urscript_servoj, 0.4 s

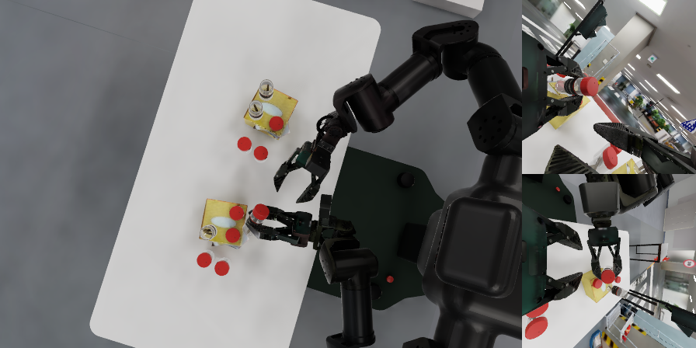R joints -25 -52 43 -129 -29 41 30, 377 -4 161, 22 77 -60, 97 -20 9, 57. L joints -14 30 -63 -122 11 51 68, 454 88 166, 99 12 -9, 3 -73 -69, 38. Camera 441 39 1372, 2 -6 -100, -95 -31 0
servoj([-0.4341, -0.9044, 0.7542, -2.2557, -0.5031, 0.7125, 0.5165]) # right
rq_move(101) # right
servoj([-0.2482, 0.5261, -1.1005, -2.1306, 0.1835, 0.8882, 1.1791]) # left
rq_move(153) # left

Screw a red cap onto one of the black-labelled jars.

servoj([-0.6218, -0.9331, 0.8476, -2.1983, -0.3746, 0.7347, 0.7461]) # right
rq_move(105) # right
servoj([-0.2093, 0.4162, -0.9389, -2.1233, 0.2280, 0.8407, 1.1603]) # left
rq_move(193) # left
